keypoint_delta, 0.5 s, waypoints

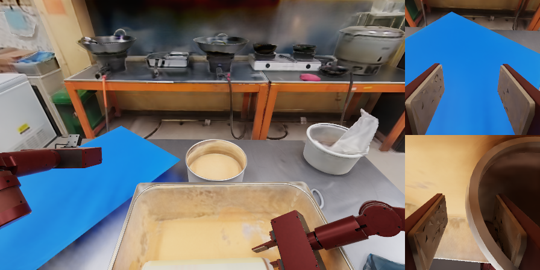R 147 552 231, -72 69 5, 1 8 -100, 33. L -333 365 434, 0 57 82, 100 0 1, 40. Base. Camera 615, 0 57 82, 100 1 0

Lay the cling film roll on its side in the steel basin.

R535425498500502496500500504 L500500500504500500495500500 B500500501
